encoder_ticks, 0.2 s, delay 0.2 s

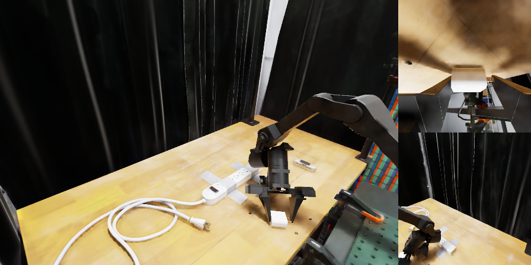R joints -8 149 98 -74 -23 30, 324 21 18, -46 46 -76, -71 -70 1, 54. Camera 150 508 513, 65 -61 -45, -67 -74 3
1953,3742,3165,1203,1787,2391,54

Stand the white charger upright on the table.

1953,3710,3163,1175,1787,2391,47
